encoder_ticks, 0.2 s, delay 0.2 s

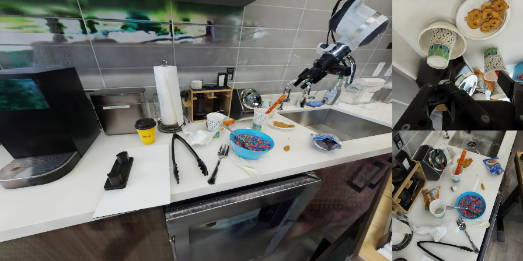R joints 5 12 -41 -124 55 121 -123, 527 -212 221, 37 46 -81, -79 62 -1, 68. Camera 186 667 370, 74 -47 -49, -54 -84 0
2100,2180,1587,642,2671,3423,647,68

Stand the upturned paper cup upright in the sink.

1887,2449,1710,751,3091,3187,393,67
